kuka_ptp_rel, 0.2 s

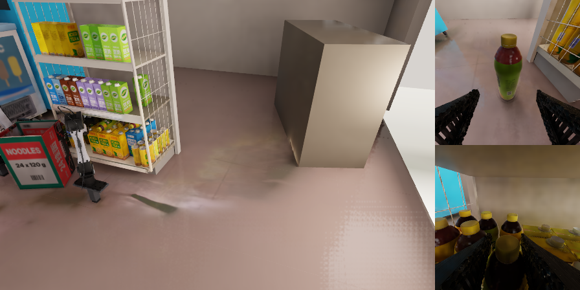R joints 42 115 66 53 33 -3, 472 -120 239, 99 15 6, 15 -99 2, 49. L joints -14 99 19 58 0 1, 377 323 69, 90 -23 -38, -25 -97 0, 94. Camera -907 -1571 1074, 80 27 -53, 32 -95 0

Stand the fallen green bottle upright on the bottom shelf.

R: PTP_REL {A1 0.03, A2 0.06, A3 0.08, A4 -0.02, A5 0.05, A6 -0.02}
L: GRIP(94.0)
